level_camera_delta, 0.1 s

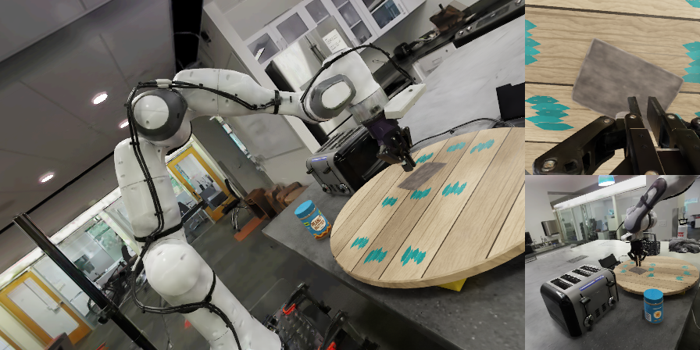R 234 327 711, -2 100 -1, -84 -2 -54, 15. Camera 432, -12 15 98, 78 62 0

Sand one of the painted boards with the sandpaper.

R509504500501500498499
